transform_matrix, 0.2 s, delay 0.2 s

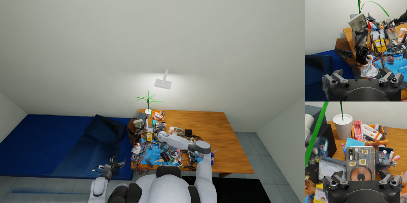R 668 -9 151, 69 9 -72, 16 -99 3, 89. L 305 325 261, 79 -23 -56, -28 -96 -1, 90. Camera -48 72 1364, 69 -1 -72, 3 -100 3
right matrix: 0.704 0.158 0.692 0.668 0.134 -0.987 0.090 -0.009 0.697 0.029 -0.716 0.151; gripper: 0.089
left matrix: 0.538 -0.283 0.794 0.305 -0.168 -0.959 -0.228 0.325 0.826 -0.011 -0.563 0.261; gripper: 0.090

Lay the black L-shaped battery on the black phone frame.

right matrix: 0.715 0.181 0.676 0.616 0.154 -0.983 0.100 -0.018 0.682 0.033 -0.731 0.187; gripper: 0.048
